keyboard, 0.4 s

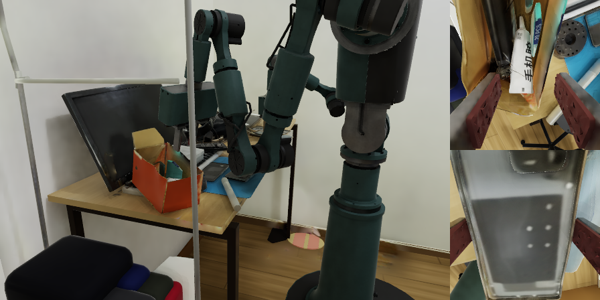R 196 327 1351, -1 100 0, 61 1 80, 73. L -99 217 743, -20 96 18, 66 0 75, 38. Camera 381, 0 30 95, 100 0 0

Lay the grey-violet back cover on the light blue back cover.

R> d17 f19 w37 e8 x12 L> x1
